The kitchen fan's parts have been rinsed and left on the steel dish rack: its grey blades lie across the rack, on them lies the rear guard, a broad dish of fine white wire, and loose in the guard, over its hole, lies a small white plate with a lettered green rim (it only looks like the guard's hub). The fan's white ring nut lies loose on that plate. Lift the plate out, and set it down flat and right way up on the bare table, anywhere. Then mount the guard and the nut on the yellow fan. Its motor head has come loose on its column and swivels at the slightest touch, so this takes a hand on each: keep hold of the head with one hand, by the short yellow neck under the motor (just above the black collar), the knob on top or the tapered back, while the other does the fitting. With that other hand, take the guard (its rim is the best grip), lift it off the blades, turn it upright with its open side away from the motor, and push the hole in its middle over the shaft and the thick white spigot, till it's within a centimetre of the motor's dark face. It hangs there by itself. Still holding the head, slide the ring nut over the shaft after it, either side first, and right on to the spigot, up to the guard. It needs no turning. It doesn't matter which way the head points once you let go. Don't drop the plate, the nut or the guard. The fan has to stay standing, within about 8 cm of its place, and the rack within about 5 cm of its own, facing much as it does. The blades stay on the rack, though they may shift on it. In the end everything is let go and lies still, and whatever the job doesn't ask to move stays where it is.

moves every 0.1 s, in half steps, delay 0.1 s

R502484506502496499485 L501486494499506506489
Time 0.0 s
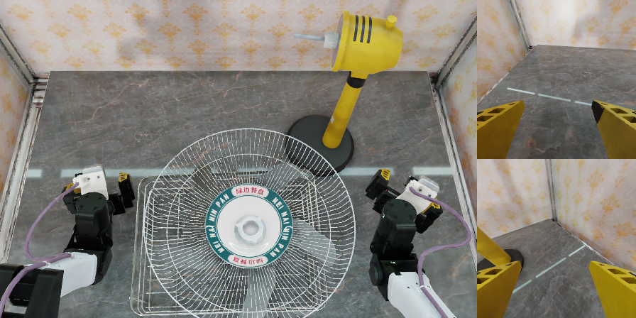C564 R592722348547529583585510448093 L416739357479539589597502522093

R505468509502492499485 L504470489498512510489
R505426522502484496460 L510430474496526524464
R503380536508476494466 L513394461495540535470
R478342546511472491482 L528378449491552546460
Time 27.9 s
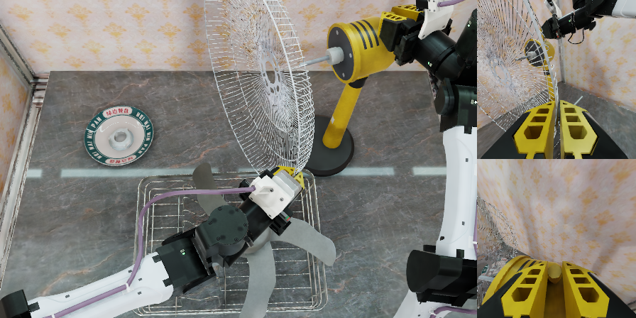C564 R563644395452516586588500548017 L523671331568504573572509432004

R501506502 L529474482519516492497
R500506500 L529478479520518496497
R500506500 L531484478517520499497
R500506500 L531488478517520502497
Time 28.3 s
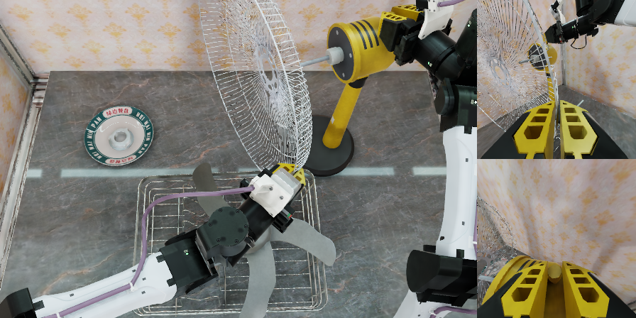C564 R563644395452516586588500548017 L523669332567500575574507433004

R501506502 L532490476517522502497
R500506500 L530492476517520502497
R500506500 L527490476515520503497
R500506500 L522492477513518503497
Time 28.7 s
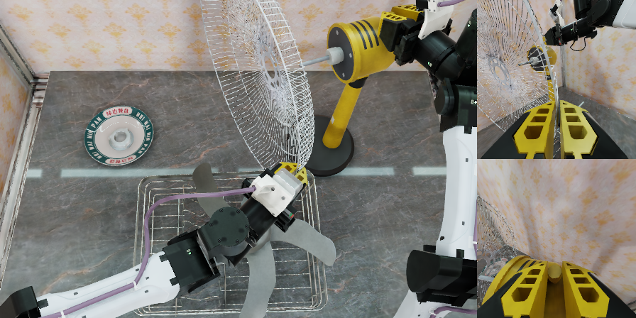C564 R563644395452516586588500548017 L525668332567497574574508433004

R500506500 L518500481508516504497
R501506502 L513506487504512505497
R500506500 L508512491501508504497
R500506500 L505512496
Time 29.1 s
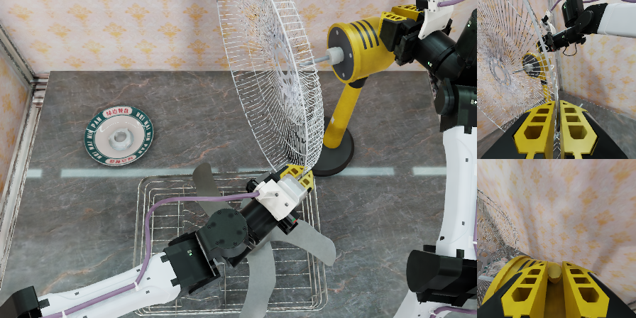C564 R563644395452516586588500548017 L527667330572494569569512429004

R500506500 L500510500
R501506502 L498504501
R500506500 L497502503
R500506500 L497500503
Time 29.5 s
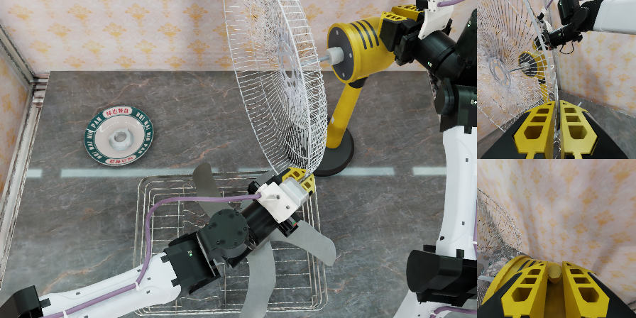C564 R563644395452516586588500548017 L528668329574495568568513427004

R501506502 L497500503
R501506502 L497500503
R500506500 L497500503
R500506500 L497500503
R500506500 L497500503
R501506502 L497500503
R500506500 L497500503
R500506500 L504500502
R501506502 L511498501
R501506502 L520498502
R500506500 L527496501
R500506500 L531488503
R501506502 L531472506502498493497
R500506500 L530460509502498490497
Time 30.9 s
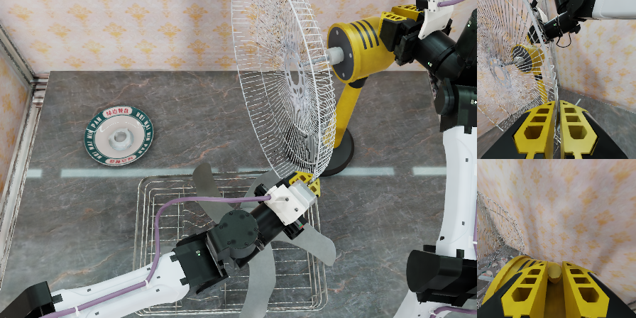C564 R563644395452516586588500548017 L531673329574499567566514426004

R500506500 L530456512504498489497
R500506500 L537460511502500490497
R501506502 L540466508504500492497
R500506500 L535470505502502493497
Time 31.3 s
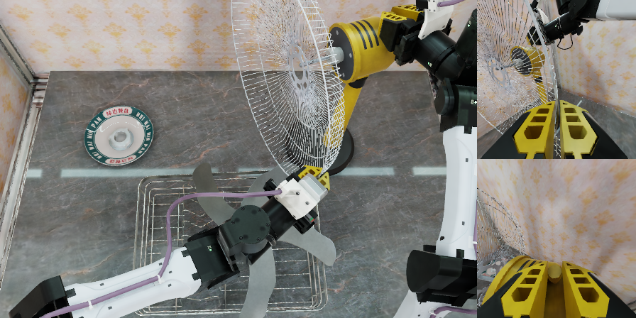C564 R563644395452516586588500548017 L535671332573497568568513428003

R500506500 L529472504502502493497
R500506500 L524470504502500493497
R501506502 L523468507502500493497
R501506502 L518470503502500493497
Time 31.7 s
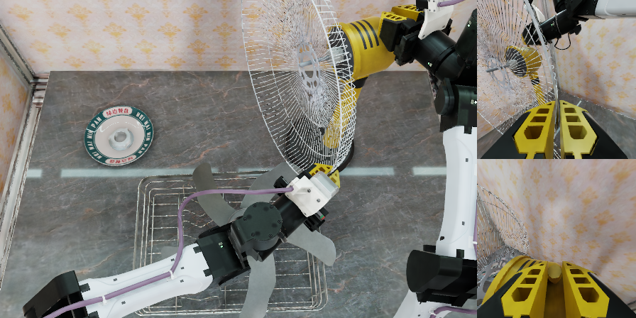C564 R563644395452516586588500548017 L539672333573497568568513428003

R500506500 L520472502502500493497
R500506500 L521474504
R501506502 L523472502502500493497
R500506500 L516470500502500493497
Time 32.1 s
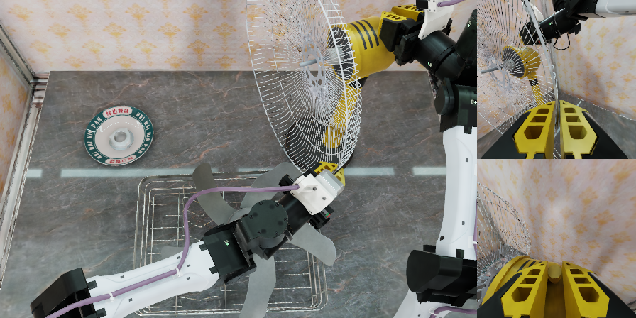C564 R563644395452516586588500548017 L542672334573497568568513427003

R500506500 L510470500
R500506500 L507470499
R501506502 L506470501
R500506500 L506470501
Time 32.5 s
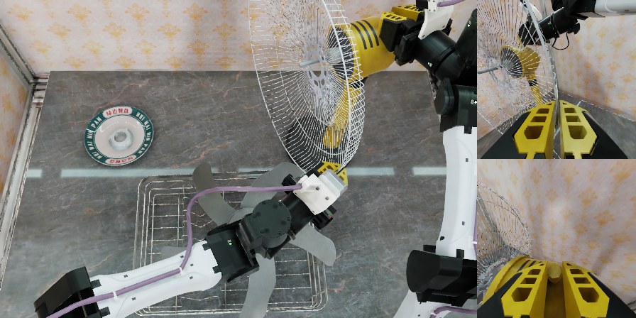C564 R563644395452516586588500548017 L543672334574497568567513427003

R500506500 L504474499
R500506500 L502484499
R501506502 L500496500
R501506502
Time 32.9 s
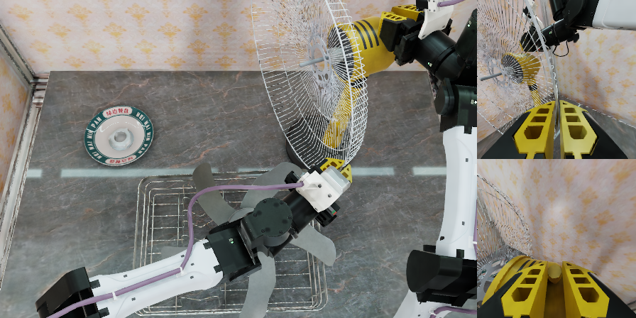C564 R563644395452516586588500548017 L543668333574494567568512427003

R500506500 L500504503
R500506500 L501504502
R500506500
R501506502
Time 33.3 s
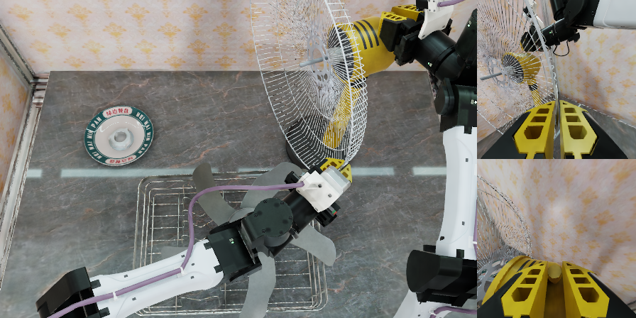C564 R563644395452516586588500548017 L543668334573494568568511428003

R501506502
R501506502
R500506500
R500506500 L504498502
R501506502 L510496502
R500506500 L514496504
R501506502 L515498503
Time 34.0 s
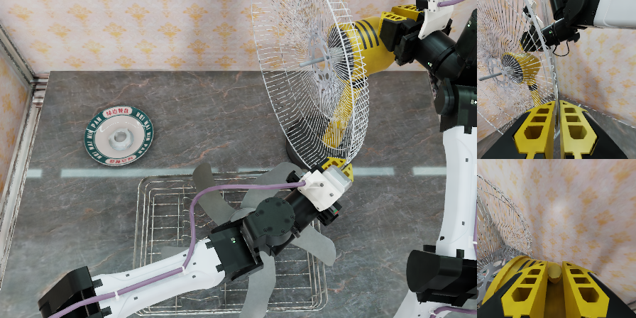C564 R563644395452516586588500548017 L544668334573494568568511428003

R501506502 L517500505
R500506500 L518502503
R500506500 L519502505
R500506500 L519504505
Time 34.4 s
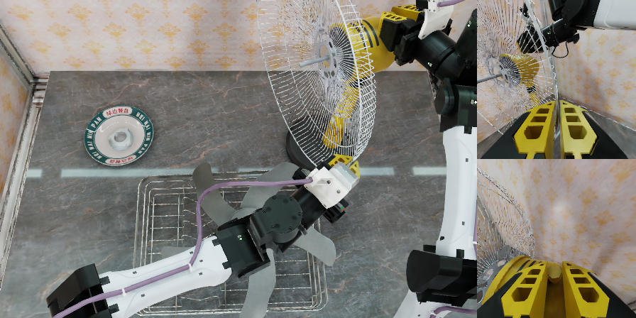C564 R563644395452516586588500548017 L547667335573494568568511428003

R501506502 L519506505
R500506500 L519506505
R500506500 L513506503
R501506502 L511506501
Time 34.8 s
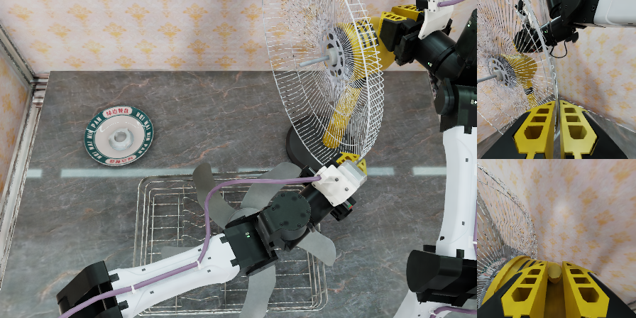C564 R563644395452516586588500548017 L550667336573494568568511428003

R501506502 L510506502
R500506500 L513506503
R500506500 L513508503
R501506502 L508508501
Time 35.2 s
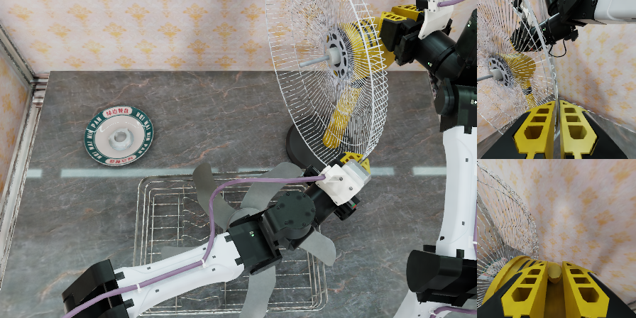C564 R563644395452516586588500548017 L552668336573494568568511428003

R501506502 L506504501
R500506500
R500506500 L500496500
R500506500
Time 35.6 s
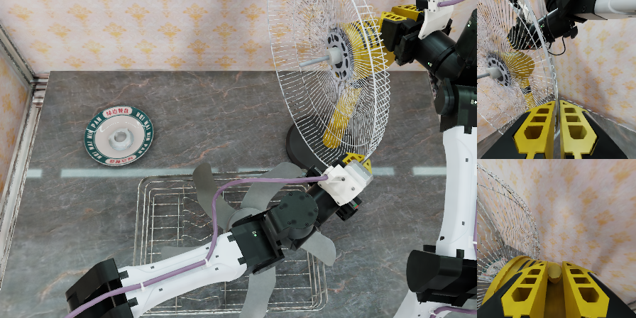C564 R563644395452516586588500548017 L552669337573495568568512428003

R500506500
R501506502
R501506502
R500506500
R500506500
R501506502
R500506500
R500506500
R500506500 L500498500501500502527
R500506500 L499498498500500500527
R500506500 L499508498497500503518
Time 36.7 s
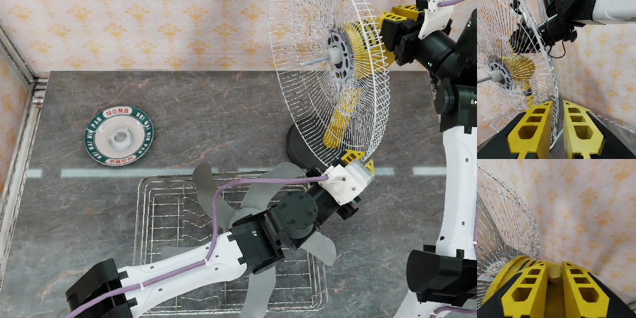C564 R563644395452516586588500548017 L552665336573490568568513428020

R500506500 L503550500489502512500
R501506502 L492564491484502515500
R501506502 L480564478484502515500
R500506500 L456560461486500514500
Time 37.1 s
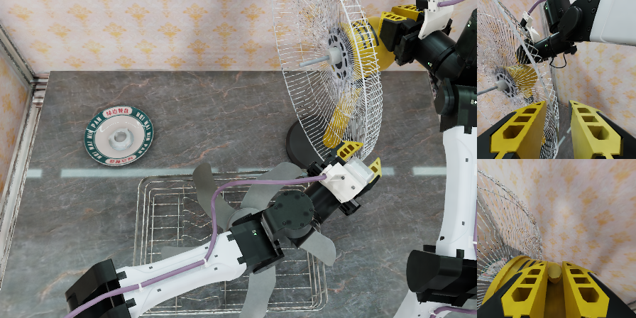C564 R563644395452516586588500548017 L552663336573487567569513428029

R500506500 L434540448489500509500
R500506500 L407538468484492505500
R500506500 L389540497480486504500
R500506500 L374560538471478506500
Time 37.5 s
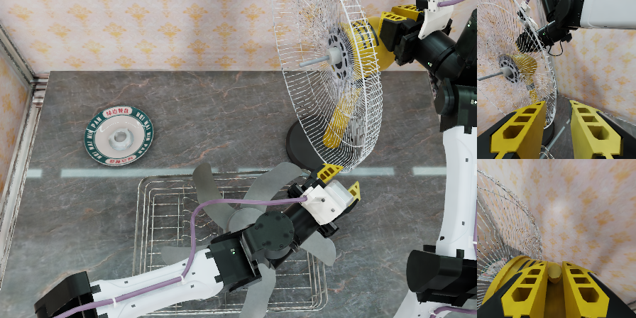C564 R563644395452516586588500548017 L542669328574494567567514427029

R500506500 L364584567464474509500
R500506500 L356606589457470514500
R501506502 L356620586452470521500
R501506502 L361628577450474520500
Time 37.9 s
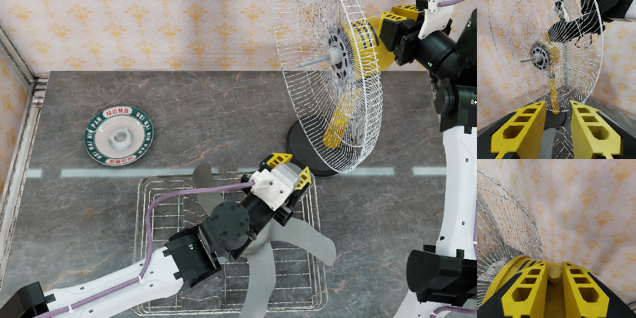C564 R563644395452516586588500548017 L521673338563500577577506437029

R500506500 L364630567450476520500
R500506500 L365634563447480520500
R500506500 L367636559445482518500
R501506502 L369640555444482517500
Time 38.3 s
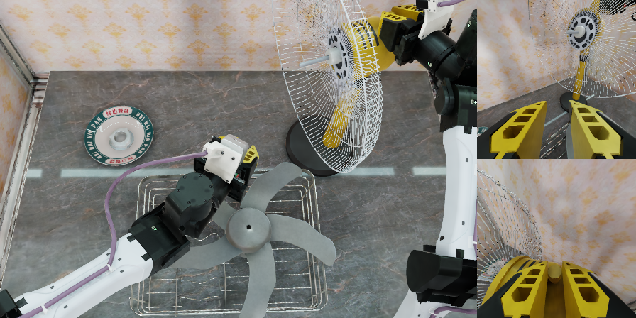C564 R563644395452516586588500548017 L498683353548517586587501451029

R501506502 L370642549444482514500
R501506502 L373644544444484514511
R500506500 L375644542445484511511
R500506500 L376652541443484513514
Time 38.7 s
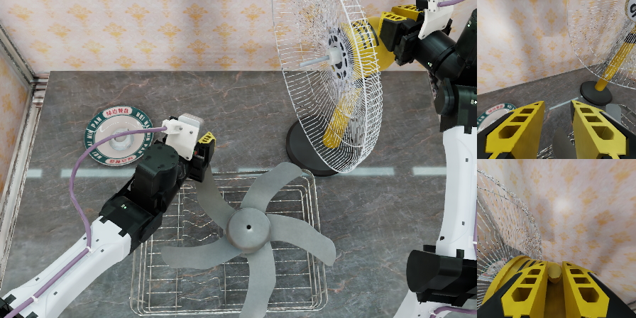C564 R563644395452516586588500548017 L476694365534533588593499464037

R501506502 L380664543440484512509
R500506500 L382666545439484511514
R500506500 L383650543444482507509
R500506500 L383630546448482506513
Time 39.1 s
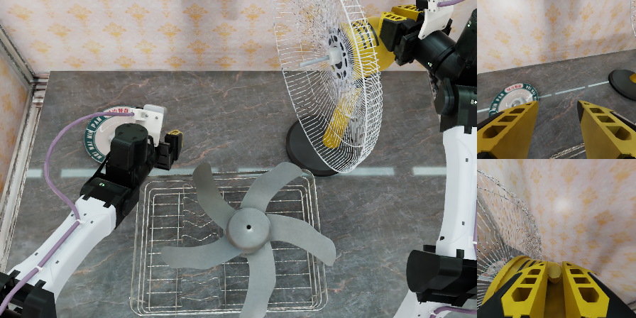C564 R563644395452516586588500548017 L454712375520552583598498478055

R500506500 L384622545451482506509
R500506500 L391620540453484505512
R501506502 L396624533453486505507
R500506500 L414614518454488504508
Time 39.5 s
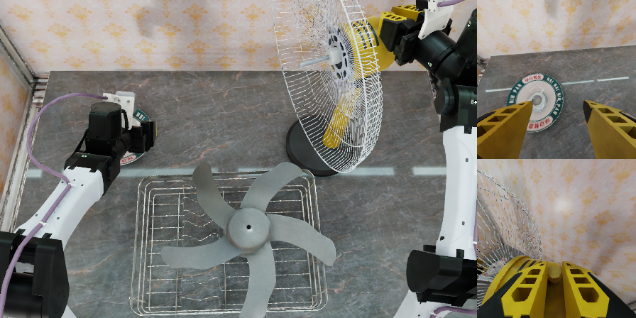C564 R563644395452516586588500548017 L434724387507564576600499492070

R500506500 L428602510457490501505
R501506502 L454584494463494499500
R501506502 L467572485468496498500
R500506500 L483564475472498497500
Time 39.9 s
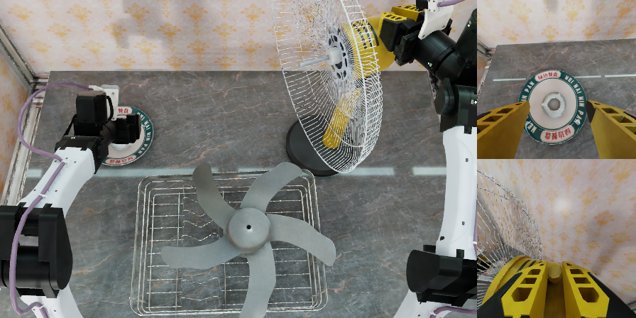C564 R563644395452516586588500548017 L423732394500571570600502499077

R500506500 L491558474473500496500
R501506502 L493556472475500495500
R501506502 L494554474476500496500
R500506500 L494554474478500495500
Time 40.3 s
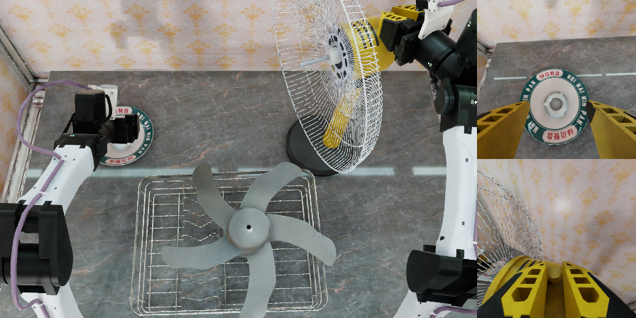C564 R563644395452516586588500548017 L422733394499572569600502499077

R501506502 L494554474478500495500
R501506502 L494548474478500495500
R500506500 L498534478483500495500
R500506500 L501518486490500498500
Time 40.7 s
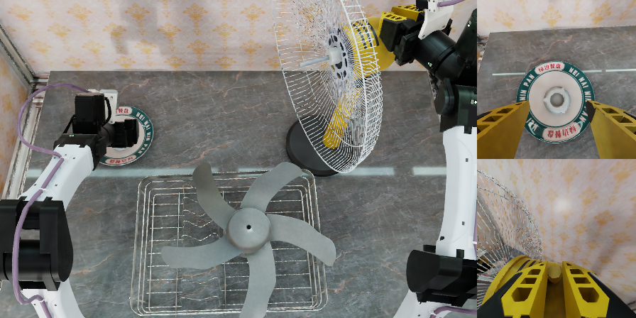C564 R563644395452516586588500548017 L421739392500577564600501499077

R500506500 L502504493
R500506500
R501506502
R501506502
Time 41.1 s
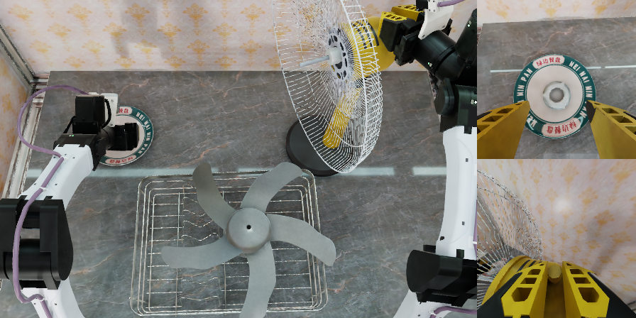C564 R563644395452516586588500548017 L421740390501579561600500498077

R500506500
R500506500
R501506502 L499514511
R501506502 L498530523
R500506500 L499544527
R500506500 L497550528
R500506500 L498540523
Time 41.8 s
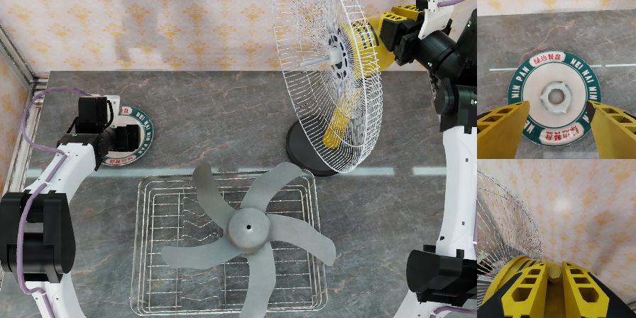C564 R563644395452516586588500548017 L421746391501581559600500498077

R500506500 L498530523507498499500
R500506500 L498524517510498500500
R500506500 L497528513507498499500
R500506500 L498530507
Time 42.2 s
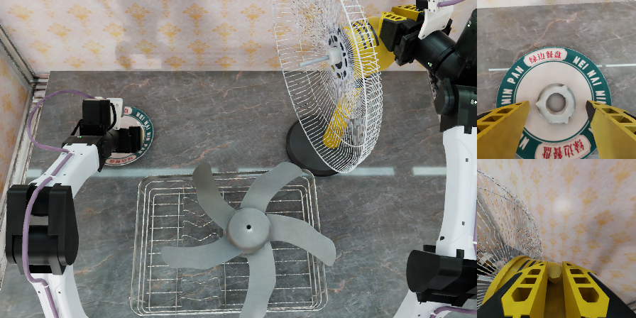C564 R563644395452516586588500548017 L421750394501580560600500498077

R500506500 L498536501
R501506502 L497534497
R501506502 L498530494
R500506500 L498524491
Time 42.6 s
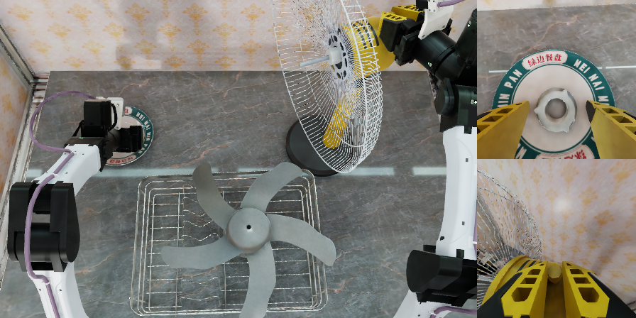C564 R563644395452516586588500548017 L421752395501579561600500498077

R500506500 L498522491
R500506500 L497518493
R500506500 L499510498
R501506502
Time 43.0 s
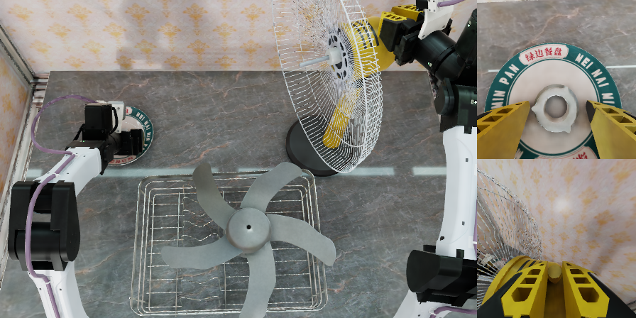C564 R563644395452516586588500548017 L421754394501579561600500498077

R501506502
R501506502
R500506500
R500506500
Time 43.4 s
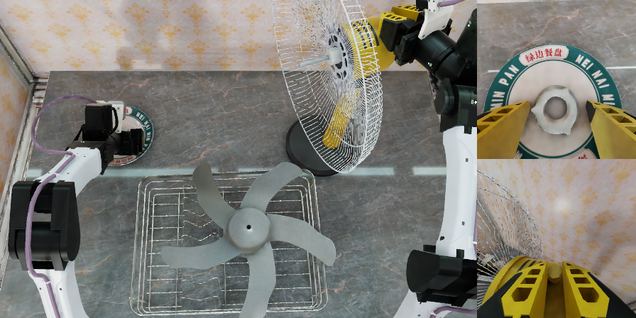C564 R563644395452516586588500548017 L421754395501579562600500499077

R500506500
R501506502
R501506502 L499502498498500501460
R501506502 L499502498498500501460
R500506500 L499502498498500501460
R500506500 L499502498500500500460
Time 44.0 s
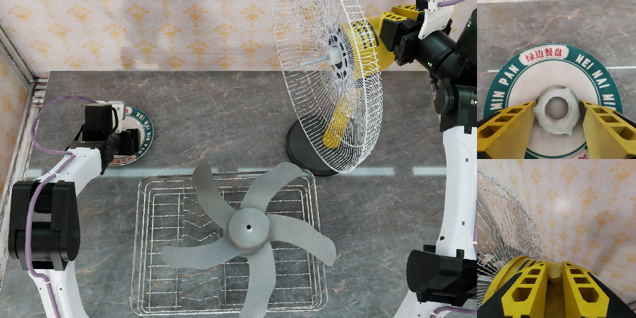C564 R563644395452516586588500548017 L421754395501579562600500499058

R500506500 L499502498500500500460
R501506502
R500506500 L499488498
R500506500 L499472498
R500506500 L499444498
R500506500 L499414498
R500506500 L499404498
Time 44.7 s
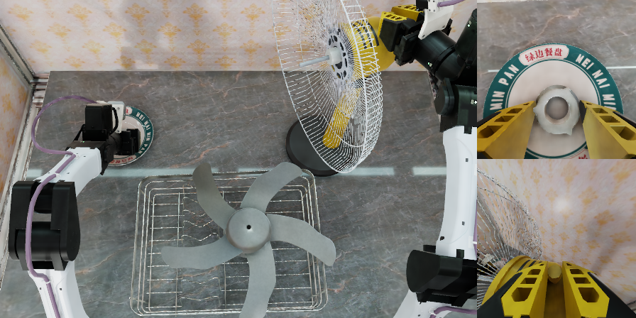C564 R563644395452516586588500548017 L421754394501580561600500499058

R501506502 L498396501
R501506502 L499402508508500501490
R500506500 L499416511510500500490
R500506500 L499428511510500500490
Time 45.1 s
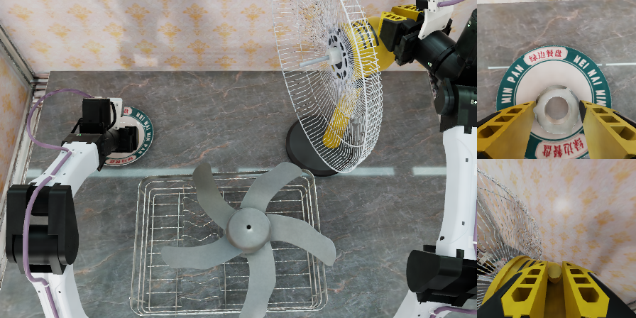C564 R563644395452516586588500548017 L421750393501582557600500499058

R500506500 L500432510510502500490
R501506502 L500430513513500500490
R500506500 L500428516513500500490
R500506500 L500432516514500501490
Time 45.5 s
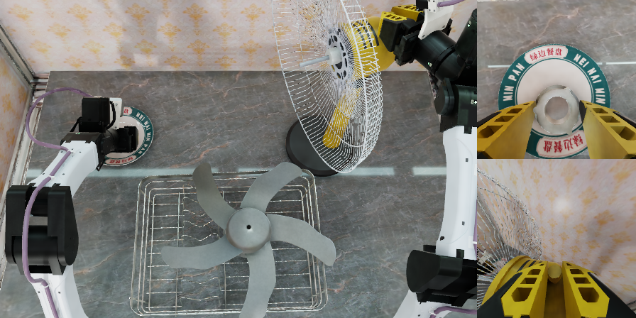C564 R563644395452516586588500548017 L421748392501582557600500499058

R500506500 L500452513511500501490
R501506502 L501482504
R500506500 L500506500
R500506500 L502514499
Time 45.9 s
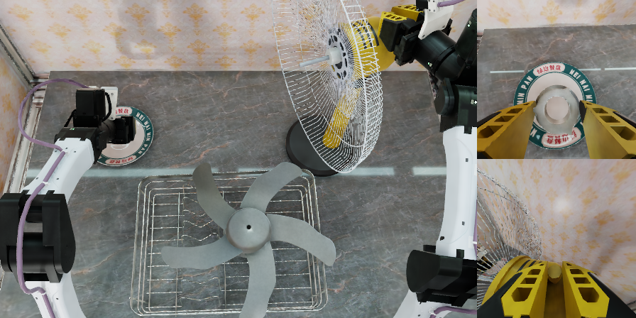C564 R563644395452516586588500548017 L421739395501578562600500499058

R500506500 L502512499
R501506502 L502512499
R500506500 L502512499
R500506500 L502512499
R500506500 L502512499
R501506502 L502512499
R501506502 L502512499
R500506500 L500512500
R500506500 L512498496502502493490
R500506500 L522486492504502486490
R501506502 L551450484513504469490
R501506502 L579414477523506453490
R500506500 L605374471535508438490
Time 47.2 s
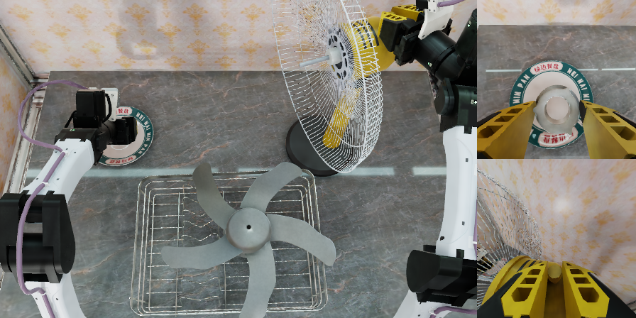C564 R563644395452516586588500548017 L423740393505579562600494499058

R500506500 L623336477546508429490
R501506502 L631326481550510426490
R500506500 L630332479549510424490
R500506500 L628344476545510425490
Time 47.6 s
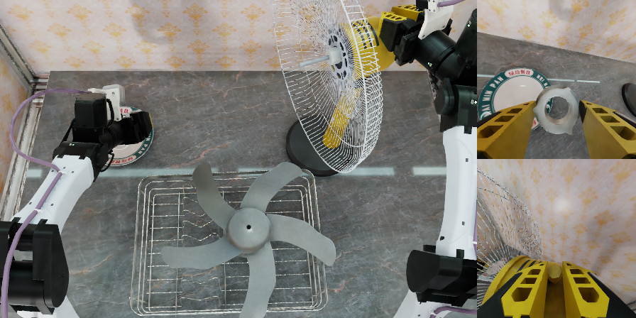C564 R563644395452516586588500548017 L439722389527562573594466494058

R500506500 L626346475544510423490
R500506500 L626344475543510426490
R500506500 L622342473546508427490
R501506502 L621342471546508429490
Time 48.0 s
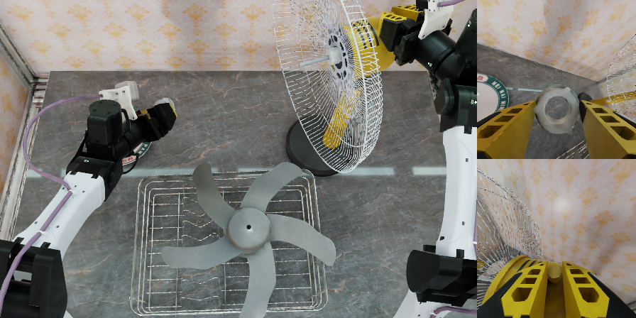C564 R563644395452516586588500548017 L458706386546538580578439485058

R500506500 L617344470546506429490
R501506502 L610346470545502432490
R500506500 L602352474544498433490
R500506500 L598366475541496436490
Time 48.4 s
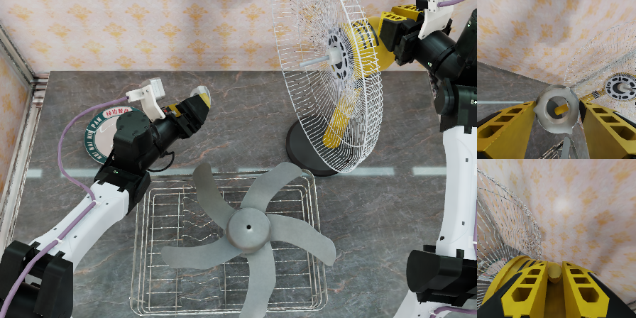C564 R563644395452516586588500548017 L479689382558509581555422469058

R500506500 L596382482536496437490
R501506502 L595382487535496435490
R501506502 L593368484538494433490
R500506500 L583366482538494436490
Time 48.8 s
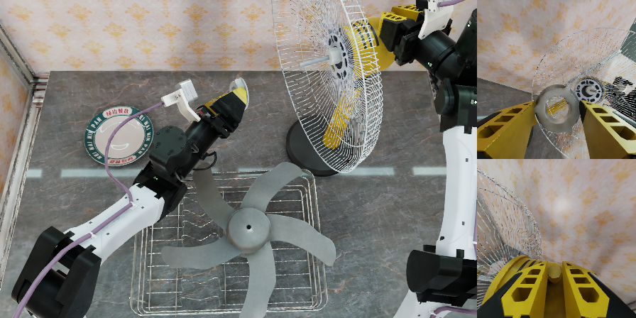C564 R563644395452516586588500548017 L500679379559484579534416458058

R500506500 L573374479536494440490
R501506502 L551404490527494455490
R501506502 L534430498519492466490
R501506502 L519454505511492478490
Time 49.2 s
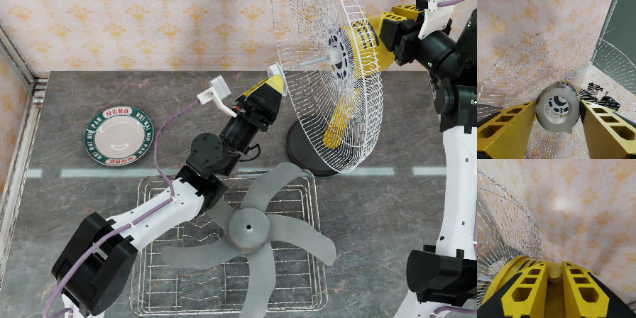C564 R563644395452516586588500548017 L515665377554461575514417446058

R500506500 L516468507507494484490
R500506500 L515476503506496488490
R501506502 L514484501505498491490
R500506500 L509488498504498492490
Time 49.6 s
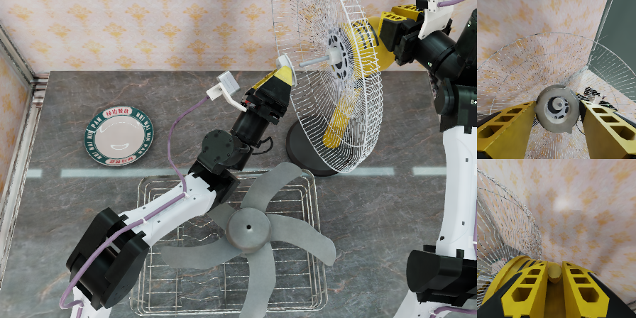C564 R563644395452516586588500548017 L518662379550456575511418444058

R500506500 L505488496502498493490
R501506502 L502486496503498495490
R501506502 L502486493503500495490
R500506500 L503488495503500495490
